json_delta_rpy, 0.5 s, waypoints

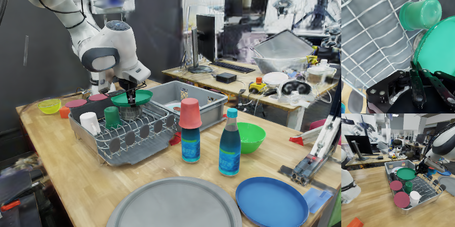R 597 277 165, 20 37 -91, 40 81 42, 5. Camera 236 -520 515, 51 75 -42, 81 -58 -6

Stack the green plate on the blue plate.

{"arm": {"position": {"x": -6.1, "y": -2.6, "z": 50.6}, "rotation": {"roll": -0.4, "pitch": 1.1, "yaw": -0.2}, "grip": 0.00}}
